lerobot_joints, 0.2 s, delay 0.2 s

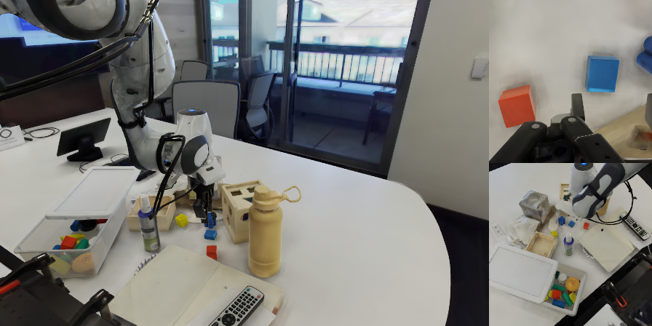R joints -19 49 11 -112 -25 165 80, 609 -51 99, 11 3 -99, 93 35 11, 49. Camera 7 -536 648, 78 45 -44, 50 -87 -1
{"j1.pos": -19.5, "j2.pos": 48.9, "j3.pos": 11.1, "j4.pos": -112.1, "j5.pos": -25.5, "j6.pos": 165.3, "j7.pos": 79.9, "grip.pos": 56}

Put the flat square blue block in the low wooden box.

{"j1.pos": -20.4, "j2.pos": 50.4, "j3.pos": 12.1, "j4.pos": -110.3, "j5.pos": -24.7, "j6.pos": 164.3, "j7.pos": 79.2, "grip.pos": 56}
